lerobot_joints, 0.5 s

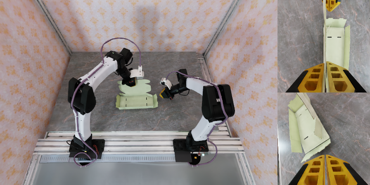R joints 7 102 59 -37 -45 -48, 313 -151 66, 4 71 -70, 85 -39 -35, 0. L joints -26 118 108 -70 27 57, 342 28 153, -8 -47 -88, -100 0 9, 1. Camera -111 2 851, 49 0 -87, 0 -100 0
{"right_j1.pos": 6.6, "right_j2.pos": 101.9, "right_j3.pos": 58.9, "right_j4.pos": -37.2, "right_j5.pos": -44.6, "right_j6.pos": -47.6, "right_grip.pos": 0, "left_j1.pos": -25.9, "left_j2.pos": 117.6, "left_j3.pos": 107.7, "left_j4.pos": -69.6, "left_j5.pos": 27.0, "left_j6.pos": 57.5, "left_grip.pos": 2}

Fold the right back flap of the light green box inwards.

{"right_j1.pos": 7.9, "right_j2.pos": 105.0, "right_j3.pos": 55.3, "right_j4.pos": -16.3, "right_j5.pos": -53.1, "right_j6.pos": -60.5, "right_grip.pos": 0, "left_j1.pos": -25.9, "left_j2.pos": 117.6, "left_j3.pos": 107.7, "left_j4.pos": -69.6, "left_j5.pos": 27.0, "left_j6.pos": 57.5, "left_grip.pos": 0}
